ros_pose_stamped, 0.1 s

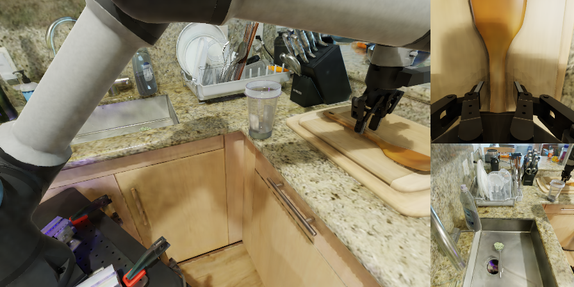R 687 -423 223, 0 0 -100, -81 59 0, 39. Camera 64 -405 509, 66 52 -54, 59 -81 -6
pose: {position: {x: 0.6872, y: -0.4230, z: 0.2235}, orientation: {x: 0.453, y: -0.891, z: 0.000, w: 0.001}}
gripper: {position: 0.0393}

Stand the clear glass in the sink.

pose: {position: {x: 0.6880, y: -0.4223, z: 0.2459}, orientation: {x: 0.454, y: -0.891, z: 0.001, w: 0.001}}
gripper: {position: 0.0333}
